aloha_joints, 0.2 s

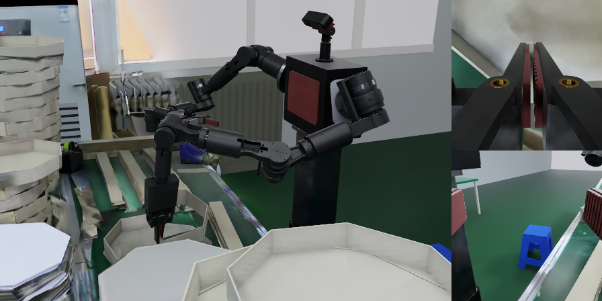R joints -77 55 89 -82 140 97 -90, 337 -152 317, -47 89 0, 89 47 -1, 84. L joints 17 73 -63 -38 -57 91 50, 655 286 118, 5 -21 -98, -99 -17 -1, 2. Camera 938 1678 920, -32 -88 -34, -94 34 0
[0.299, 1.267, -1.093, -0.670, -0.994, 1.581, 0.880, 0.02, -1.344, 0.953, 1.545, -1.426, 2.448, 1.699, -1.573, 0.98]

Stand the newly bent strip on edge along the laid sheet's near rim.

[0.309, 1.275, -1.090, -0.654, -0.992, 1.560, 0.885, 0.00, -1.344, 0.953, 1.545, -1.426, 2.448, 1.699, -1.573, 0.99]
